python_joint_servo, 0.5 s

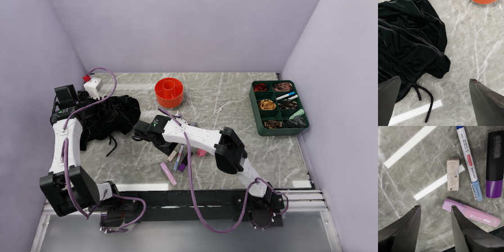R joints 66 129 116 -78 26 103, 214 88 102, 39 -17 -90, -57 -81 -9, 40. L joints 18 73 62 -35 33 20, 332 335 217, 73 -33 -60, -32 -94 12, 86. Camera -175 11 956, 50 -2 -86, -1 -100 2
right.servo_j([1.151, 2.250, 2.033, -1.364, 0.459, 1.798])
right.gripper.move(0.040)
left.servo_j([0.317, 1.268, 1.084, -0.617, 0.584, 0.354])
left.gripper.move(0.086)

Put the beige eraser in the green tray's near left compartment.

right.servo_j([1.147, 2.295, 2.003, -1.387, 0.420, 1.791])
right.gripper.move(0.041)
